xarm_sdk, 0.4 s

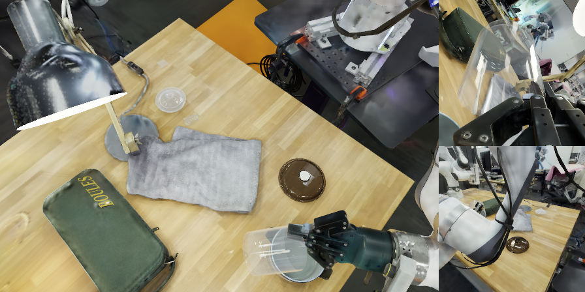R 583 322 185, 66 -75 -5, -41 -41 82, 6. Camera 768 338 786, -26 -37 -89, -82 58 0
arm.set_servo_cartesian([583.1, 322.2, 184.8, 93.5, -35.2, 39.5])
arm.set_gripper_position(60)

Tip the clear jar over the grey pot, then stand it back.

arm.set_servo_cartesian([575.3, 327.4, 180.7, 86.0, -37.6, 44.0])
arm.set_gripper_position(0)
